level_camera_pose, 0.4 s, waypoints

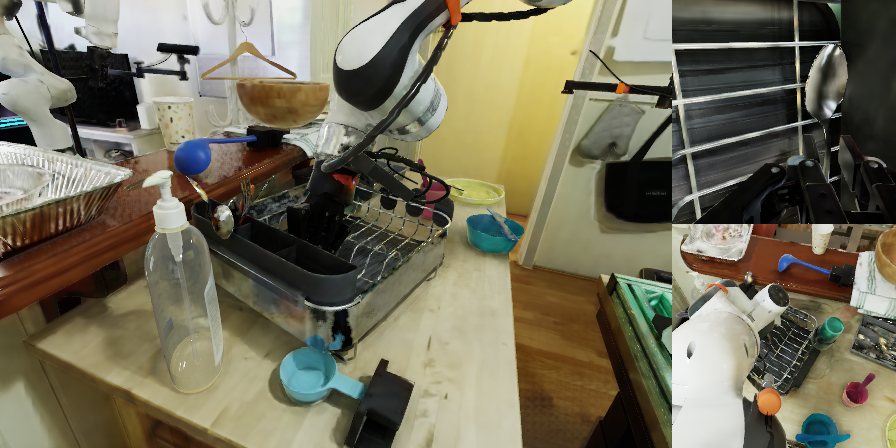R -35 298 444, -27 84 -47, -59 -53 -61, 19. Camera 380, 2 44 90, 100 -4 0
R491574361473584453441447439019

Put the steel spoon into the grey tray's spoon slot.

R488579358472584452443446438019
